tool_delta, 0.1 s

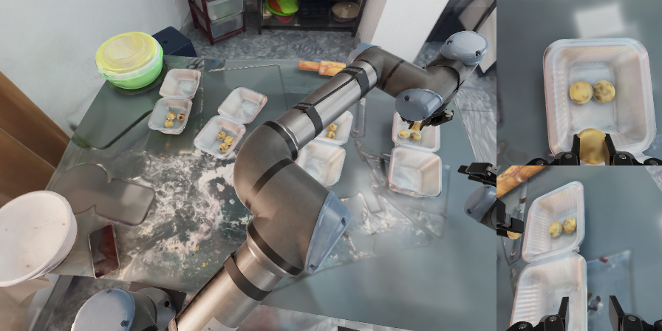R 563 663 342, -21 73 65, 82 50 -29, 40. L 476 662 511, 19 97 13, 91 -13 -40, 24. Camera 781, -6 86 50, 100 6 0

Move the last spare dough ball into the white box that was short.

R500500500500500500499 L496508503500500501476
